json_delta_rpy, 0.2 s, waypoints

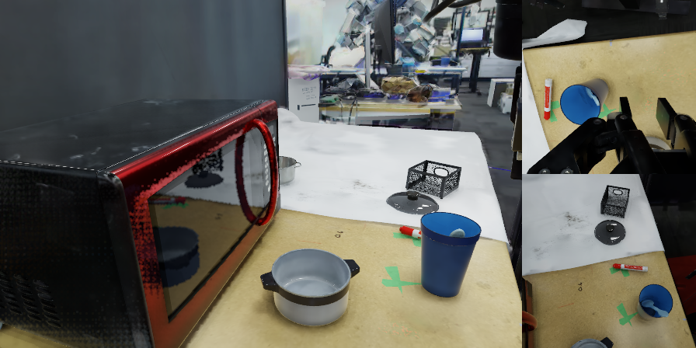R 325 140 272, -5 -23 -97, -10 97 -23, 31. Camera 316 577 394, 61 -71 -35, -77 -64 -4

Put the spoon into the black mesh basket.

{"arm": {"position": {"x": 9.4, "y": -16.3, "z": -28.0}, "rotation": {"roll": -3.2, "pitch": -1.9, "yaw": 6.8}, "grip": 0.36}}
